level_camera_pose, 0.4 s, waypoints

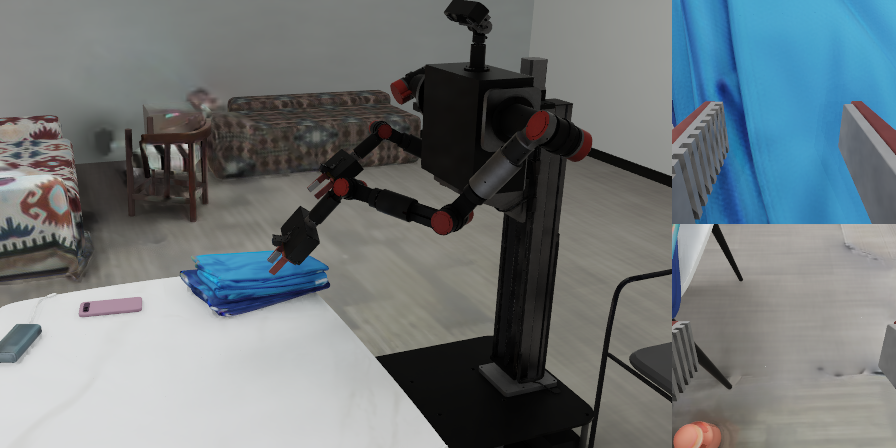R -66 716 2266, -75 61 -25, -32 -1 95, 70. L -168 790 1846, -63 77 9, -16 -25 95, 42. Camera 888, 0 34 94, 100 0 0
R483679816425561475468499595070 L458697712437577509484475595042

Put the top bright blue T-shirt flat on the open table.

R483679816424560475468499595070 L458703712437577509483475595041
